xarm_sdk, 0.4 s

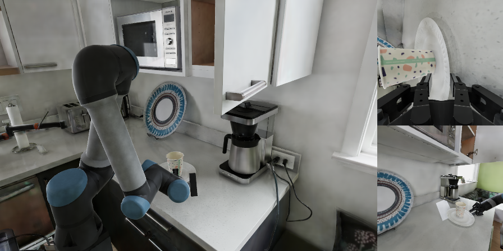R 419 -67 32, 60 65 -48, -32 -35 -88, 30. Camera -190 -679 636, 71 61 -35, 64 -76 -3
arm.set_servo_cartesian([419.5, -66.7, 32.0, -118.5, -0.2, -42.5])
arm.set_gripper_position(298)

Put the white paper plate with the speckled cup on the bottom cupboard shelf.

arm.set_servo_cartesian([424.1, -61.7, 32.5, -118.0, -0.1, -42.5])
arm.set_gripper_position(186)
